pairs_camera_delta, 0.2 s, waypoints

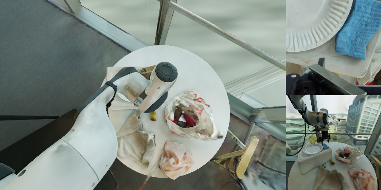R 65 -8 694, -1 18 98, 96 -27 6, 84. Camera 912, 0 -17 -99

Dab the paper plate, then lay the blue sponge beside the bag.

position x=+4 y=-6 z=+1 rotation rx=+0.6 ry=+0.3 rz=+1.2
